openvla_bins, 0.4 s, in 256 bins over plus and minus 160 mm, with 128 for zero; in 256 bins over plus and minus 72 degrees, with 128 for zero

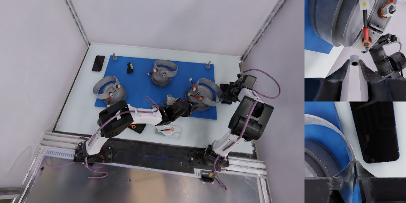R 429 -31 1006, -1 -14 99, 88 47 8, 5. L 238 21 920, 64 -35 69, 10 -84 -53, 15. Camera 937, -1 -47 -88

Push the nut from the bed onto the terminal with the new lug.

128 128 128 128 128 128 0 129 127 128 128 128 128 0
